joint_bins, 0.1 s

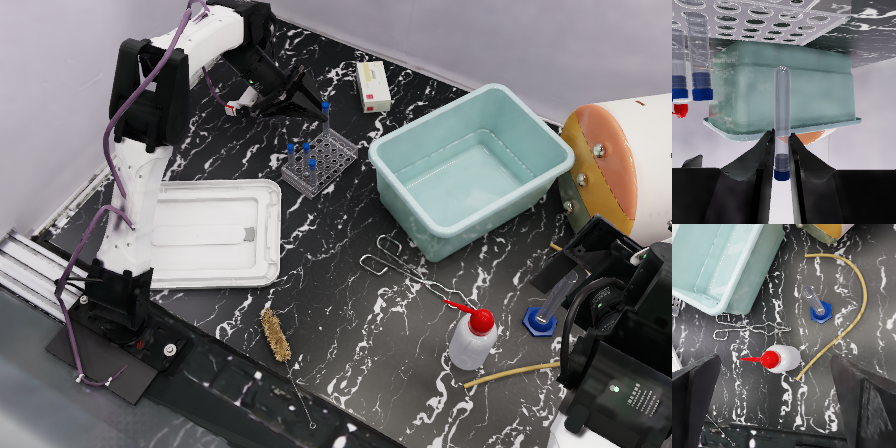R joints -3 51 75 -57 -12 16, 237 -270 330, 84 16 -53, -2 -95 -31, 89. L joints 9 134 115 -72 46 -89, 465 225 117, 9 -71 -69, 99 12 0, 11. Camera -191 -185 975, 46 27 -85, 50 -87 0

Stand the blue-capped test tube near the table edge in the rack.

128 128 128 128 128 128 253 128 129 126 131 128 128 0
